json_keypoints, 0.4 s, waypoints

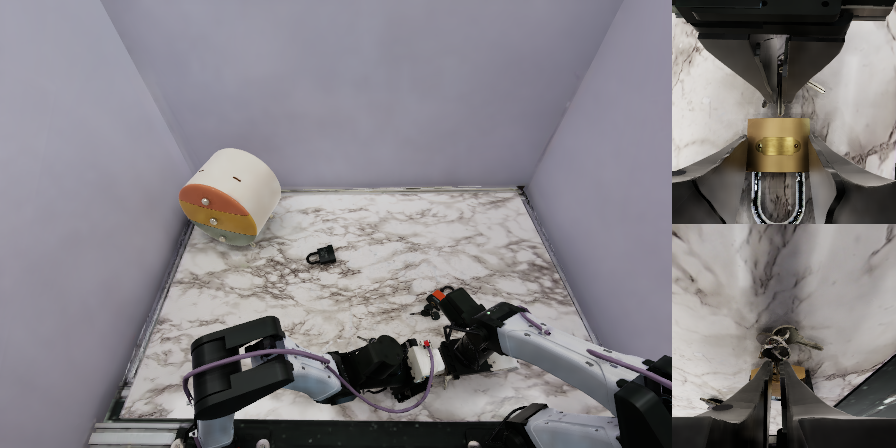R 149 -177 22, 0 6 -100, -99 -14 -1, 8. L 141 -125 22, 20 -87 -46, -98 -20 -4, 48. Camera -106 35 824, 66 3 -75, 1 -100 -3
{"right": {"points": [149.4, -183.3, 141.5, 163.2, -174.6, 21.8, 135.3, -178.6, 21.6]}, "left": {"points": [117.0, -21.3, 76.5, 107.9, -132.3, 20.4, 174.3, -118.4, 23.1]}}

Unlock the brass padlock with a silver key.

{"right": {"points": [149.0, -181.1, 139.9, 159.9, -175.3, 20.1, 140.0, -177.9, 19.8]}, "left": {"points": [117.0, -21.6, 77.1, 129.6, -127.7, 21.4, 152.5, -122.9, 22.2]}}
